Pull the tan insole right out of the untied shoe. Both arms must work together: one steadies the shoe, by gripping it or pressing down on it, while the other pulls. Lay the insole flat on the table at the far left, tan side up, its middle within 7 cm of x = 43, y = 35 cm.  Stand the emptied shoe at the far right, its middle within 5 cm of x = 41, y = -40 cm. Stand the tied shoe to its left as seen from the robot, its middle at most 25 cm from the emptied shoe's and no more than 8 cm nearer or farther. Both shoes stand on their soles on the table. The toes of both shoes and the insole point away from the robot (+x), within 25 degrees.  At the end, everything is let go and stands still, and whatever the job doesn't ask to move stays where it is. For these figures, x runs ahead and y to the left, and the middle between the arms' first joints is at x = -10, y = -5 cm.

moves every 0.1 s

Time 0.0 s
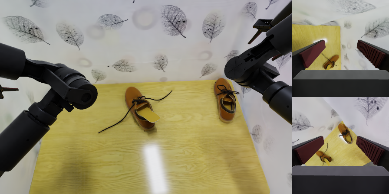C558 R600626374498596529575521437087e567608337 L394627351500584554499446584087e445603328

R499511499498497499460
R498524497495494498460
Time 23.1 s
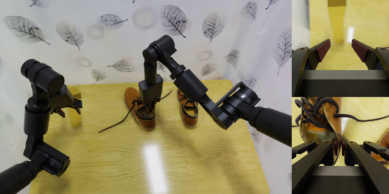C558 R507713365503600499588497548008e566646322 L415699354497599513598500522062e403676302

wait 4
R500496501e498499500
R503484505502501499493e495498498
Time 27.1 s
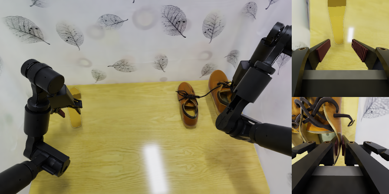C558 R600694365504600498600496497008e572659318 L415699354497599513598500522062e403676302

R498551497
R499542497
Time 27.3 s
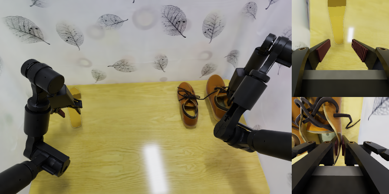C558 R600703365503600497600496497008e571664313 L415699354497599513598500522062e403676302

R499533498e511520483
R500525499e517519488
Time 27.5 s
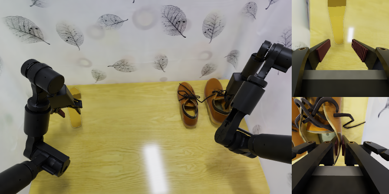C558 R599710365503600497600497496008e573667310 L415699354497599513598500522062e403676302

R502521498
R501511499
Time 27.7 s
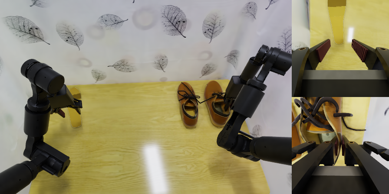C558 R600713365503600497600497496008e575670308 L415699354497599513598500522062e403676302

R500503499e505504499
Re506503500
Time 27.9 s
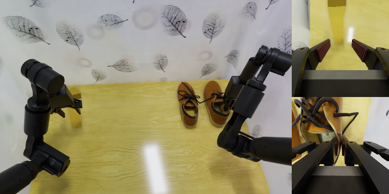C558 R600713365503600498600497497008e575670308 L415699354497599513598500522062e403676302

hold
hold
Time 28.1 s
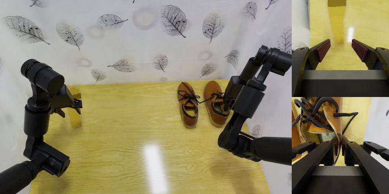C558 R600713365503600498600497497008e576670308 L415699354497599513598500522062e403676302

hold
R500500500500500500537
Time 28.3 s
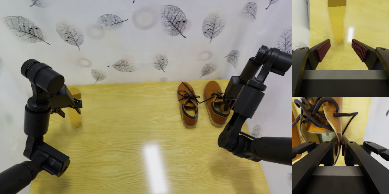C558 R600713365503600498600497497011e576670308 L415699354497599513598500522062e403676302

R500501500500500500537
R500499500500500500531
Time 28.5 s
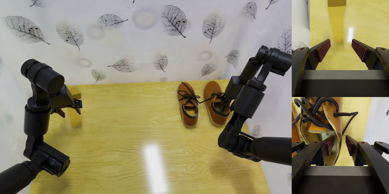C558 R600714365503600497600497497039e576671308 L415699354497599513598500522062e403676302

R500498500500500500511e515505502
R499490501e518503506
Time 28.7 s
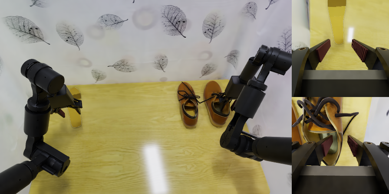C558 R599713365503600497600497496044e578671308 L415699354497599513598500522062e403676302

R501483501
R500469502
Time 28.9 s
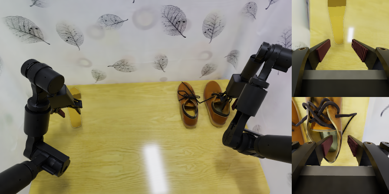C558 R599708364503600497600497497044e581670311 L415699354497599513598500522062e403676302

R500459503
R500456504
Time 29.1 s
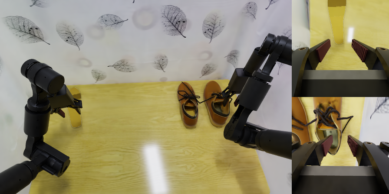C558 R599700365503600497600497497044e582667316 L415699354497599513598500522062e403676302

R499456503
R500465503
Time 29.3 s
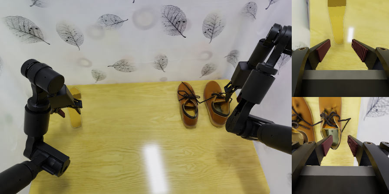C558 R599691365503600497600497497044e583662321 L415699354497599513598500522062e403676302

R500475503e492481514
R500487502e489488506
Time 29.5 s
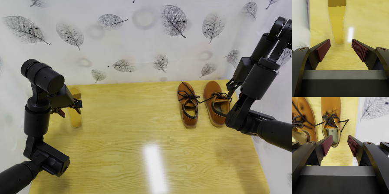C558 R599686366503600497600497497044e582659323 L415699354497599513598500522062e403676302

R499496500
hold
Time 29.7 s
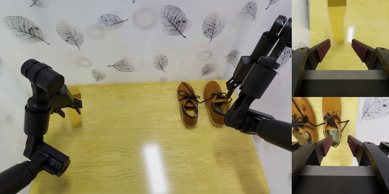C558 R599686366503600498600497497044e581658324 L415699354497599513598500522062e403676302

hold
hold
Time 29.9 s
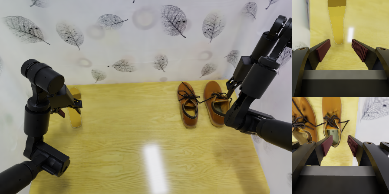C558 R599686366503600498600497497044e581658324 L415699354497599513598500522062e403676302

hold
hold
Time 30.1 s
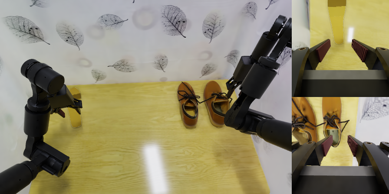C558 R599686366503600497600497497044e581658324 L415699354497599513598500522062e403676302

hold
hold
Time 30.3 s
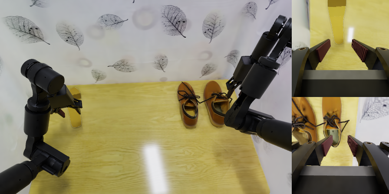C558 R599686366503600497600497497044e581658324 L415699354497599513598500522062e403676302

hold
hold
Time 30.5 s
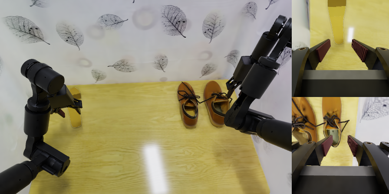C558 R599686366503600497600497497044e581658324 L415699354497599513598500522062e403676302

hold
hold
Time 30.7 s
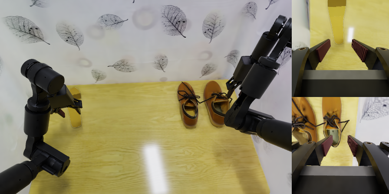C558 R599686366503600497600497497044e581658324 L415699354497599513598500522062e403676302

done
